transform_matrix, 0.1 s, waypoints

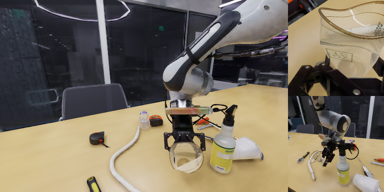R 420 127 68, -57 30 -76, 57 81 -11, 72. Camera 163 390 415, 87 -38 -30, -41 -91 -1
matrix: -0.589 0.572 -0.571 0.420 0.497 0.814 0.302 0.127 0.638 -0.106 -0.763 0.068; gripper: 0.072

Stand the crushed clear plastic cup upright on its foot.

matrix: -0.485 0.500 -0.717 0.429 0.315 0.865 0.390 0.135 0.815 -0.037 -0.578 0.057; gripper: 0.032
